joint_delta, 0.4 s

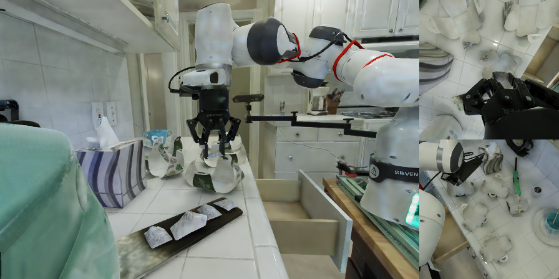R joints -83 72 101 -134 -72 96 -60, 476 40 301, 2 0 -100, -93 -37 -2, 40. Camera 428 550 450, 11 -97 -21, -99 -11 -2

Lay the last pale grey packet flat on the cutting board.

R500494517513525479481480
